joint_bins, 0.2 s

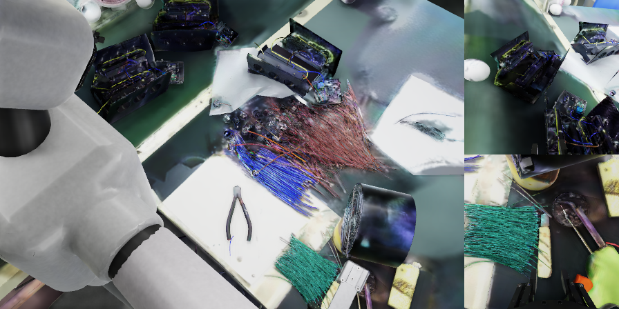R joints 7 111 -80 -121 83 -12 -9, 210 -425 43, 48 7 -88, 15 -99 0, 33. L joints 34 36 -45 -103 -25 42 -56, 343 463 145, 70 -33 -63, -26 -94 21, 30. Camera -32 -374 973, 37 33 -87, 67 -74 0

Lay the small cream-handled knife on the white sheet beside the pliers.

128 113 131 139 126 132 124 124 128 128 128 128 128 128 128 108
